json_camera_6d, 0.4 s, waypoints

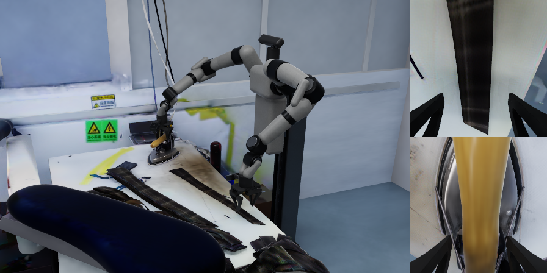R -225 10 2114, -1 94 34, -94 -12 32, 56. L 158 273 1573, 1 94 34, 85 -19 49, 66. Camera 837, 0 -94 -34
{"right": {"position": [-0.225, 0.010, 2.114], "rotation": [-0.344, 0.314, -0.885, -0.939, -0.121, 0.322], "gripper": 0.056}, "left": {"position": [0.158, 0.273, 1.573], "rotation": [-0.528, -0.287, 0.799, 0.849, -0.188, 0.494], "gripper": 0.066}}

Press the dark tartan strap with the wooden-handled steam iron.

{"right": {"position": [-0.225, 0.010, 2.113], "rotation": [-0.346, 0.310, -0.886, -0.938, -0.122, 0.324], "gripper": 0.014}, "left": {"position": [0.155, 0.276, 1.570], "rotation": [-0.529, -0.292, 0.797, 0.848, -0.179, 0.498], "gripper": 0.066}}
